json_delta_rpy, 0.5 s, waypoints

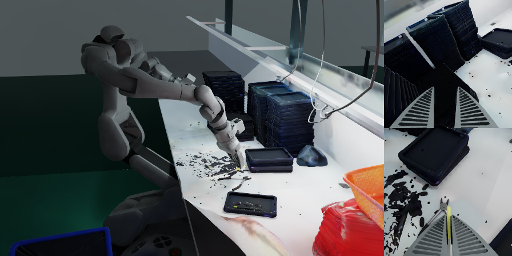R 658 -113 91, 26 41 -88, 86 -52 2, 7. L 376 355 212, 82 25 -51, 3 -92 -40, 41. Camera 1001 -1668 841, -32 88 -34, 94 34 0

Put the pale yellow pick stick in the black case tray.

{"right": {"position": {"x": 68.8, "y": -86.4, "z": -7.8}, "rotation": {"roll": 1.5, "pitch": -0.7, "yaw": -34.2}, "grip": 0.01}, "left": {"position": {"x": 106.1, "y": -64.8, "z": 5.4}, "rotation": {"roll": 2.9, "pitch": 13.7, "yaw": -18.2}, "grip": 0.35}}
